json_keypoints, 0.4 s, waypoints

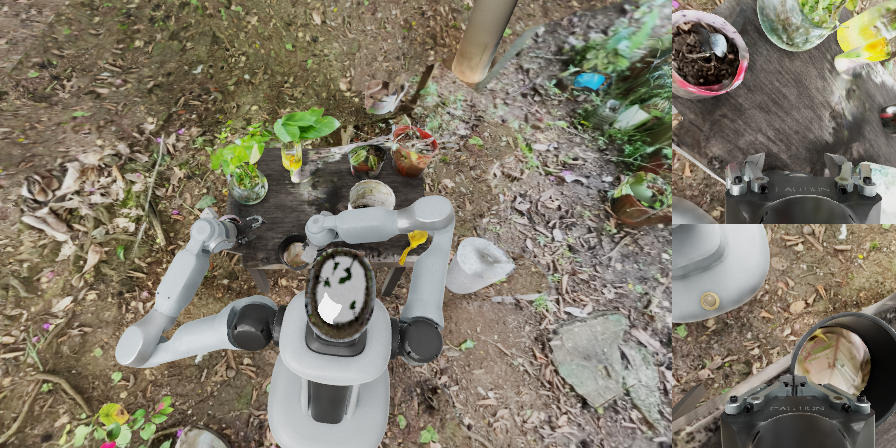R 340 127 79, 6 16 -99, 36 92 17, 3. L 391 323 184, 50 -30 -82, 59 -57 57, 71. Camera -169 3 1377, 46 3 -89, 11 -99 2
{"right": {"points": [332.5, 107.9, 197.1, 335.5, 116.4, 76.9, 343.6, 137.2, 80.7]}, "left": {"points": [331.7, 358.2, 281.5, 418.5, 296.7, 209.6, 364.1, 348.7, 157.6]}}

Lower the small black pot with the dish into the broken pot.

{"right": {"points": [378.9, 52.5, 338.1, 379.6, 56.1, 217.8, 392.7, 71.0, 220.0]}, "left": {"points": [331.8, 358.3, 281.5, 418.0, 297.1, 209.2, 364.7, 348.3, 158.1]}}
